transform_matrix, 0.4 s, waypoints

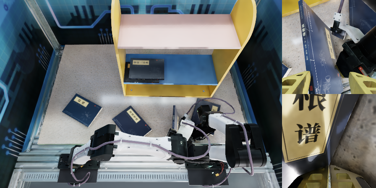R 103 -189 11, -15 66 -73, 14 -72 -68, 0. L 94 -162 137, 67 -17 -72, -35 -93 -10, 47. Camera -167 -3 945, 50 1 -86, 0 -100 -1
right matrix: 0.978 0.143 -0.151 0.103 0.208 -0.718 0.664 -0.189 -0.014 -0.681 -0.732 0.011; gripper: 0.000
left matrix: 0.653 -0.353 0.670 0.094 -0.324 -0.930 -0.173 -0.162 0.684 -0.104 -0.722 0.137; gripper: 0.047

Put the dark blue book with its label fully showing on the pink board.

right matrix: 0.998 -0.044 -0.036 0.117 -0.010 -0.766 0.643 -0.196 -0.056 -0.642 -0.765 0.021
left matrix: 0.685 -0.367 0.629 0.085 -0.369 -0.920 -0.134 -0.157 0.628 -0.141 -0.765 0.119; gripper: 0.046
